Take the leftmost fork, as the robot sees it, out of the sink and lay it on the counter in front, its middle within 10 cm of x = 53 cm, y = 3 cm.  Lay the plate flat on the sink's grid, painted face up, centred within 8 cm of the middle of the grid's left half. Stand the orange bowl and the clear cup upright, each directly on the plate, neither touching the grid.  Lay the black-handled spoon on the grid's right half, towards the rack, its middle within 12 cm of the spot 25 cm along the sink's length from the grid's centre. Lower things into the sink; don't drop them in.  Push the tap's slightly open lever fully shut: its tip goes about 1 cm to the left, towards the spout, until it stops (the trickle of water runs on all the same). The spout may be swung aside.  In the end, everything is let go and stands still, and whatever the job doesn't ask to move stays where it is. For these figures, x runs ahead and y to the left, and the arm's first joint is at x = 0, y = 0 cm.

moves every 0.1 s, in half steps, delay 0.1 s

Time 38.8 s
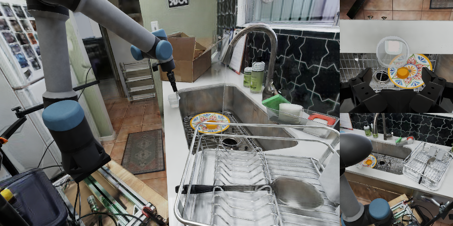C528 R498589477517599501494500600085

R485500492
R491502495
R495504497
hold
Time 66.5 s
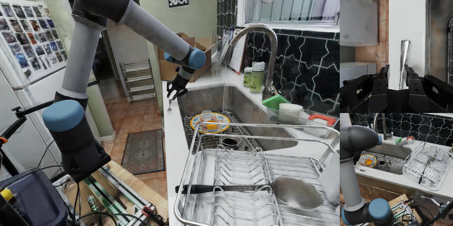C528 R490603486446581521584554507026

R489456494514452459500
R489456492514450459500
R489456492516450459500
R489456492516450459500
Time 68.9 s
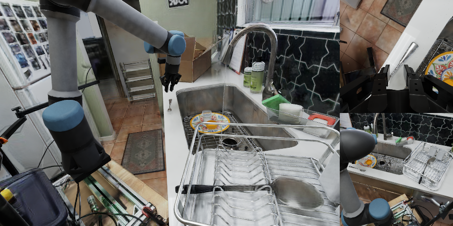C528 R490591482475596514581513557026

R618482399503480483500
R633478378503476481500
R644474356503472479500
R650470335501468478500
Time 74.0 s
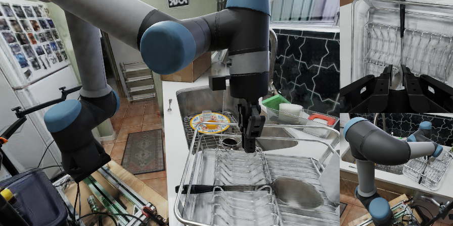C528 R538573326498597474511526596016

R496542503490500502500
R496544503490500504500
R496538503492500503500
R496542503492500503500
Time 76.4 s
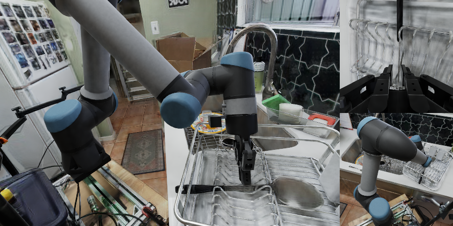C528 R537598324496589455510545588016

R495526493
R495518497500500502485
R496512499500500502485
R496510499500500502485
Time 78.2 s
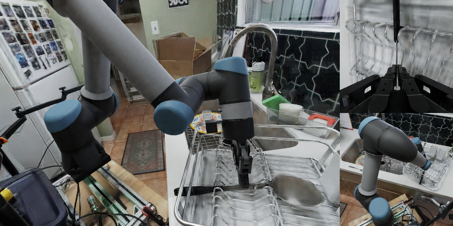C528 R536599322501589454513545588004

R494448503496500472496
R494448503495498470496
R500450502496498474496
R506454501498498476496
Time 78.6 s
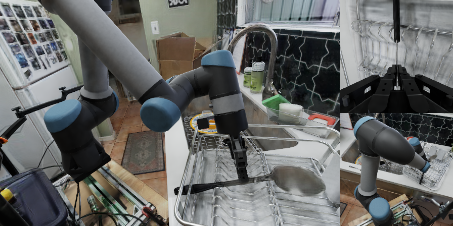C528 R536593322511587453518545587004

R516462500499500482496
R526468498500500486496
R534476497499500492496
R542478496
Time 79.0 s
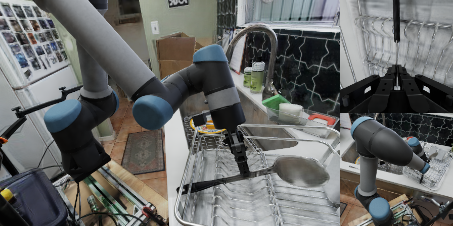C528 R537589322517586452521544587004

R548482495
R550484494
R550486494
R550488496
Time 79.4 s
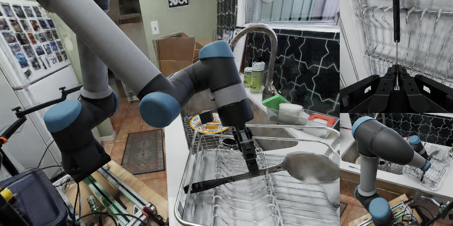C528 R542587321519586452522544587004

R548488497
R548488497
R536490498
R532484499
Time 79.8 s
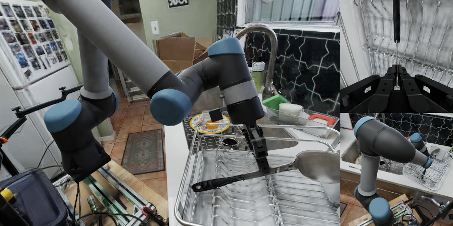C528 R547586321519586452522544587004

R526478500
R520468499
R514460500
R510464500
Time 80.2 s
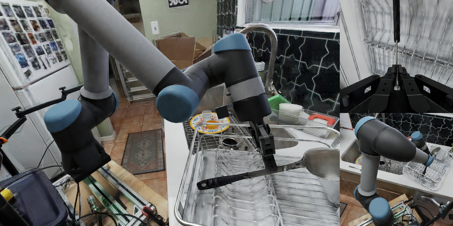C528 R550584320519586452522544587004

R506458501
R505454503
R505460503
R505456503
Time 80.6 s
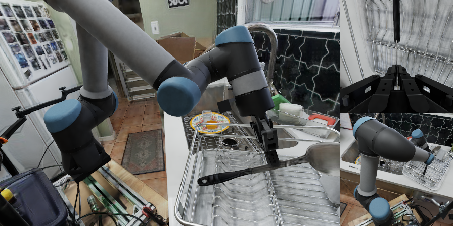C528 R551581320518586452522544587004

R504454501
R502460502
R502468502
R502476502
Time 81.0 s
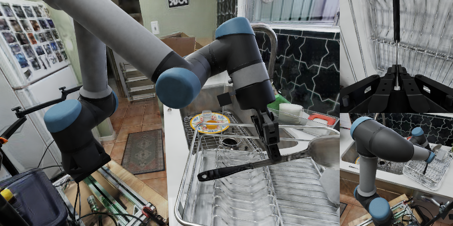C528 R551577320518586452522544587004

R502482502
R504486501
R502490502
R502492502
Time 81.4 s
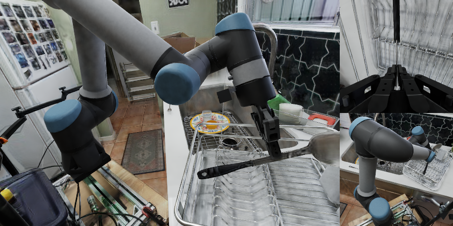C528 R551575320519586452522544587004

R502496502
hold
hold
hold
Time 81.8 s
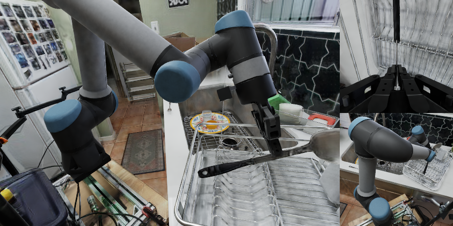C528 R551574320519585452522544587004

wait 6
R504502516
R519494558503496504496
R535484620504490510496
R547472687502484516496
R548458745501480520496
R536462705500482516496
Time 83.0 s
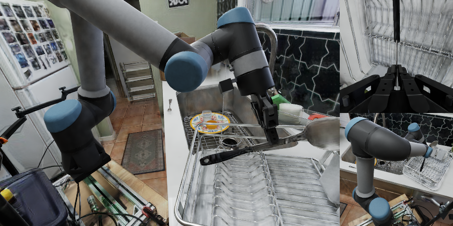C528 R555572333518587453518544588004

R525456725499482518496
R509450727497480517496
R498448723495480517496
R493454687494484513496
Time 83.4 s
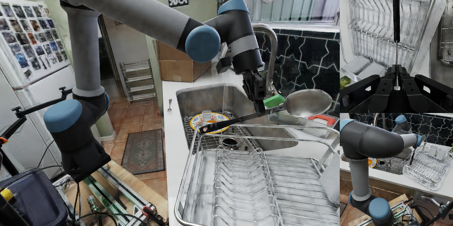C528 R559567360515588454507545589004

R492466631495488509496
R492476578497494505496
R496486541
R497492519
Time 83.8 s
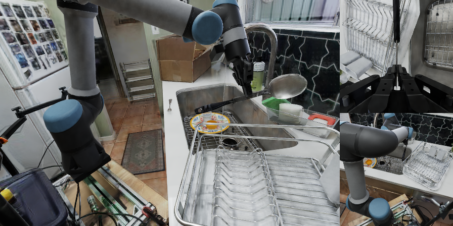C528 R558563378514588454500547588004

R499494508
R499496504
R500496502
hold
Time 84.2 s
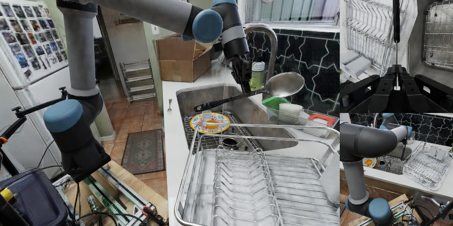C528 R558563380513587453500547588004

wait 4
R504512501
R520548511498498500496
R538604524498496500496
R553672542496494501496
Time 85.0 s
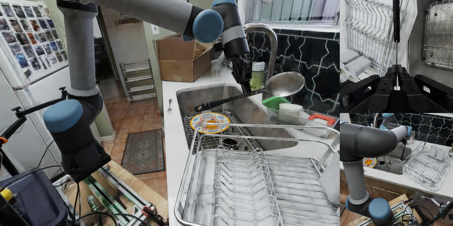C528 R559564380514587453500547588004

R560736559496492499496
R545704552496492499496
R536740559496492499496
R518770566494490499496
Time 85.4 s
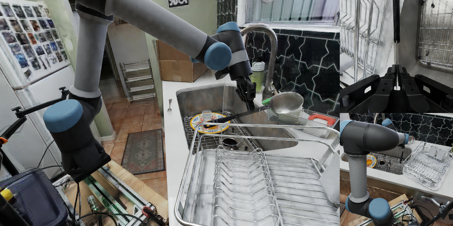C528 R566585386516586452498549587004

R508722553496492501496
R493748558496492501496
R475754559496492499496
R473704545496494501496
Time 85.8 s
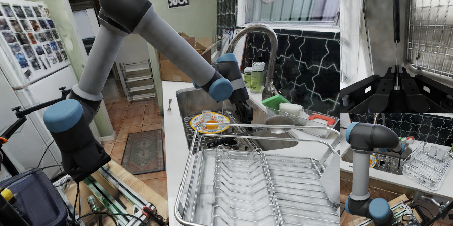C528 R568613393519585451495550586004

R460704545496494499496
R455682537496494501496
R456652529
R465610520
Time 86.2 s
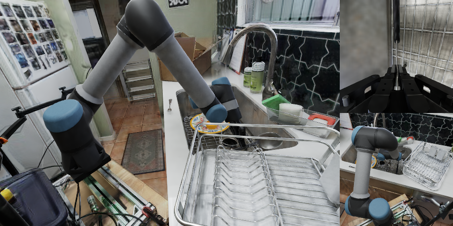C528 R565637399521584450493552585004

R474572512
R481542505
R486526502
R490516500
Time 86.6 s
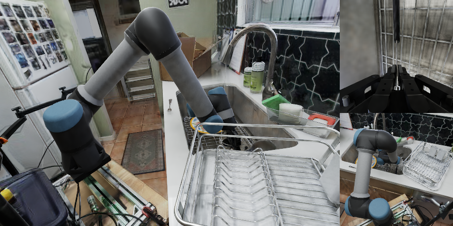C528 R563647401521584450492552585004

R494506499
hold
R502496500
R502494500
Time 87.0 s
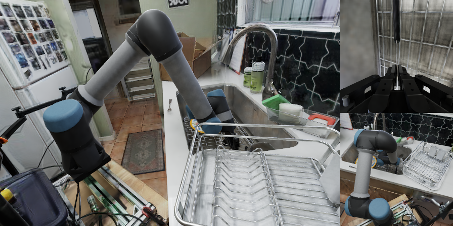C528 R561649401520584450492552585004

R504494499
R504494499
R504492499
R504492499
R504494499
R504496499
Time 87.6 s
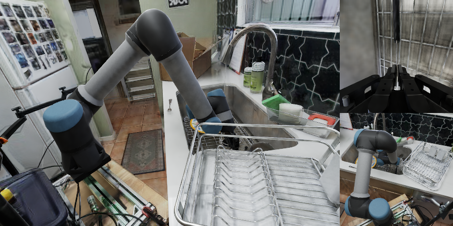C528 R561649401520584450492552585004

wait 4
R500510500
R500520500498500502496
R500532500499500504496
R498540500499500506496
R496546501499500508496
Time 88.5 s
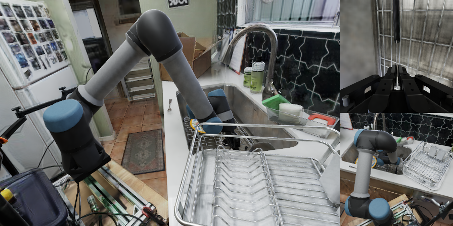C528 R562649401520584450492553585004

R494548501498500510496
R494550501498500510496
R494550499498500510496
R494548499499500508496
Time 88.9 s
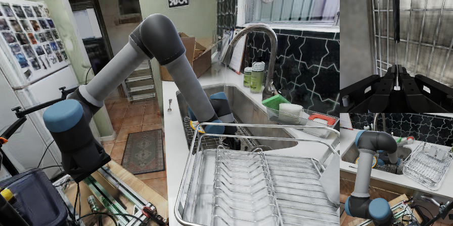C528 R562654401518584449490553584004

R494546499499500506496
R494544501
R494542501
R494534501
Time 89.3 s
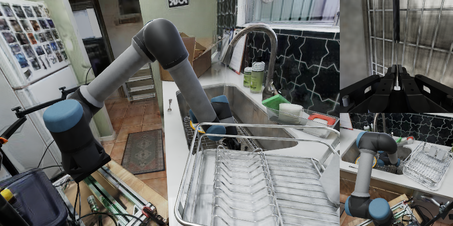C528 R562658401516585449489553584004

R494526501
R494518501500500502517
R494514501500500502517
R494510501500500502517
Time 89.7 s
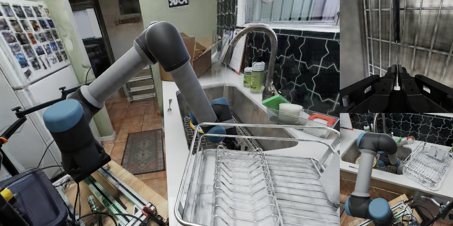C528 R562661401516585449489553584004

R496506501500500502517
R496504501500500500505
hold
hold
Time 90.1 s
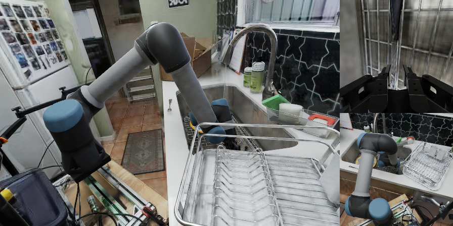C528 R561662401515585449489553584021

hold
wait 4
R500488502
R500476502
R503466504
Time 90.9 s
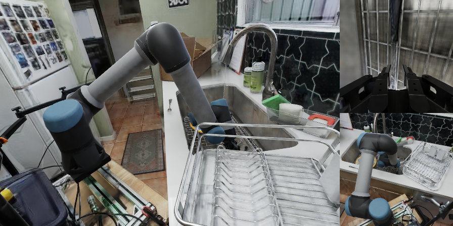C528 R561662401515585449489553584020

R503460506
R503456506500500500539
R503454506500500500539
R503454504500500500539
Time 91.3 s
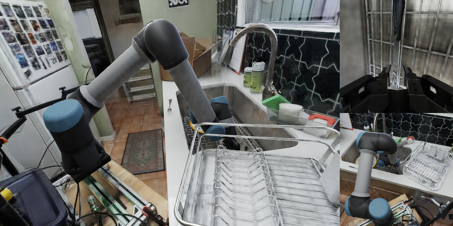C528 R561658401515585449489553584021

R503452504500500500539
R503452504500500500525
R502452502500500500511
R502462502
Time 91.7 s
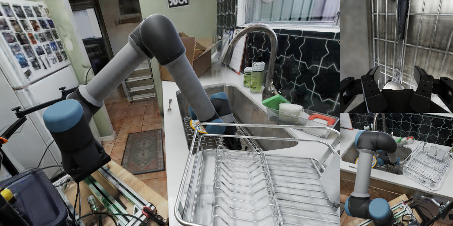C528 R561653402515585449488553584059

R502472502
R502482502
R502488500
R502492500
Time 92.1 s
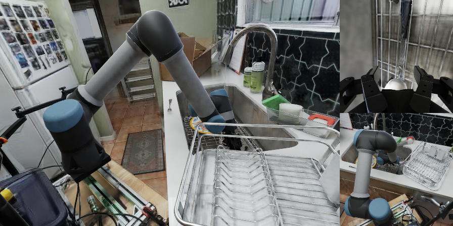C528 R561650402515585449488553584059

hold
hold
hold
hold
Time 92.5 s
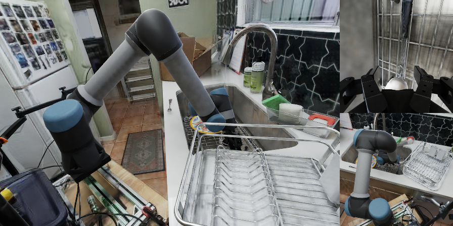C528 R561649402515585449489553584059

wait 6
R507496505504500499500
R527470518513498494500
R558432537528494487500
R594376560545488479500
R626316584560480470500
R608338570551482474500
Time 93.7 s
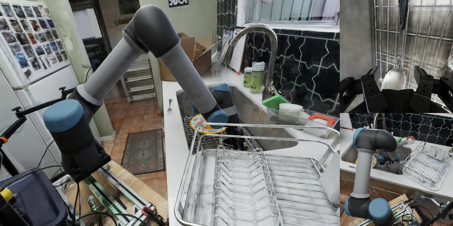C528 R567643406519589458489544589059

R618292581558474467500
R621248588561468460500
R596286572549474466500
R595246578552468459500
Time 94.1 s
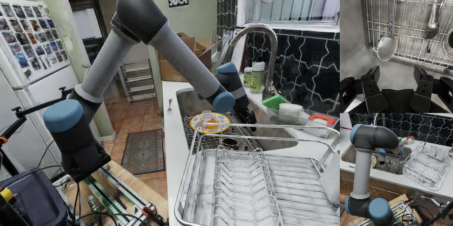C528 R581620415534593483484524596059

R565306557537476468500
R562272561539470464500
R554254560538466460500
R540298546529472467500
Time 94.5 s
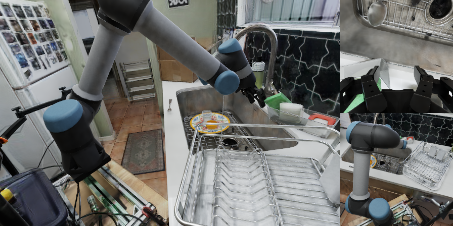C528 R590595424547588504475509596059

R531304544527474467500
R519342533520480475500
R512386522515486481500
R506424515510490488500
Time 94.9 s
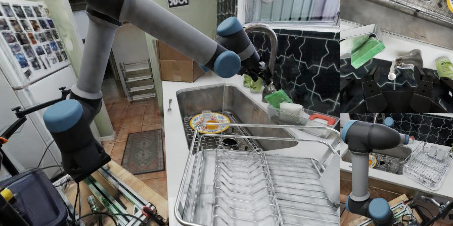C528 R594573429557580520465501594059

R505454507505494493500
R503472504
R502480502
R502484502
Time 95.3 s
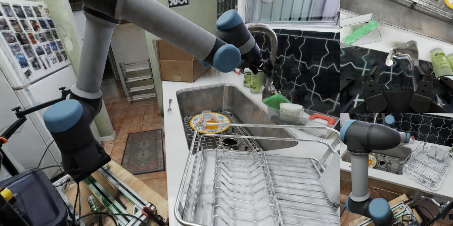C528 R595567430559577524462500593059

R502488500
R500492500
hold
hold
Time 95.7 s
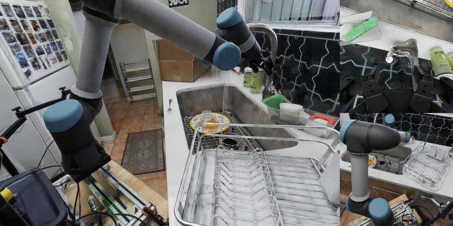C528 R595565430559577524462500592059

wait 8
R507512503
R513522504
R521530507
R526534510
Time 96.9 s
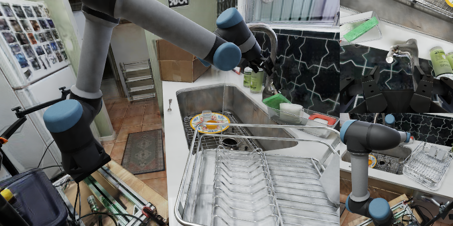C528 R595565430559577524462500592059

R528538512
R530538511
R530538511
R530538511
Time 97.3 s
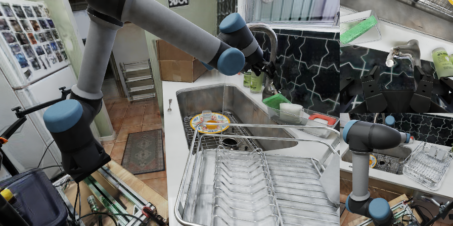C528 R598570431559577524462500593059

R530538513
R530538513
R528538514
R528536514
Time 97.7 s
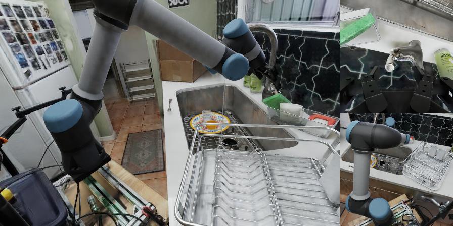C528 R602574432559577524462500593059

R523530517
R519526517
R511518519
R505512519
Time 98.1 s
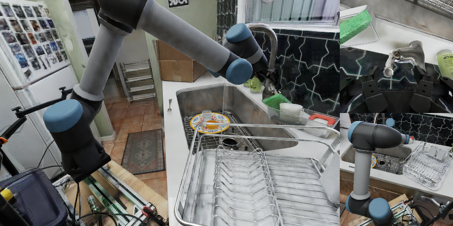C528 R604578433559577524462500593059

R501506520
R499504520
R497502521
R497502521
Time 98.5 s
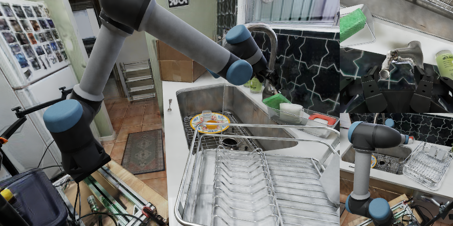C528 R604579435559577524462500593059

R495500521
R495500521
R497502517
R498502512
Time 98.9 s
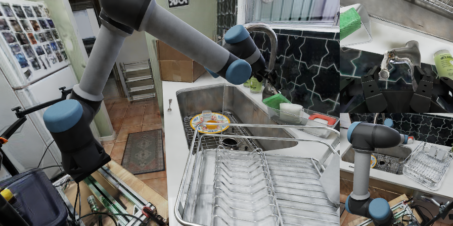C528 R604579437559577524462500593059

R499502508
R499502506
R502502500
R505502491
R500494488
R495486483
R487478482
R481468481
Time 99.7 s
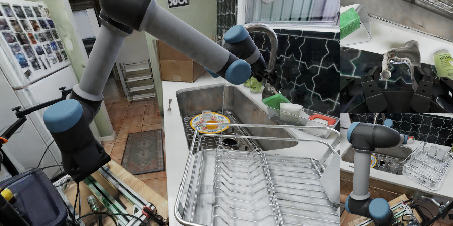C528 R604579437559577524462500592059

R481470485
R479468485
R477466485
R482470489
